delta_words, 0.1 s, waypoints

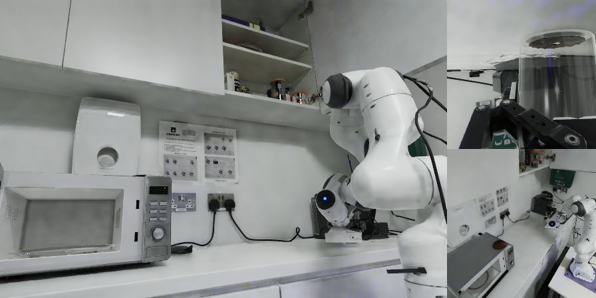R 551 69 1203, 56 37 75, -80 0 60, 84. Camera 119, 1 -26 97, 100 4 0

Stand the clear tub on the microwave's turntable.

R up 1 near 1 tipaway 0 close 40
